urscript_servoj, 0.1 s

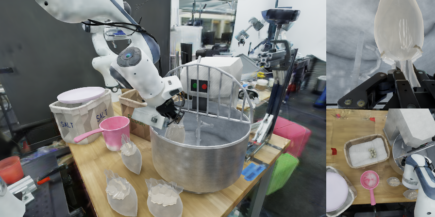R joints 13 14 -16 -131 92 168 -104, 600 -63 193, 57 14 -81, -23 97 0, 14. Camera 218 -506 508, 54 74 -40, 80 -60 -4
servoj([0.2352, 0.2368, -0.2750, -2.2947, 1.6100, 2.9298, -1.8131])
rq_move(215)

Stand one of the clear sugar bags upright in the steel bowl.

servoj([0.2359, 0.1888, -0.2845, -2.3715, 1.5663, 2.9417, -1.7828])
rq_move(254)
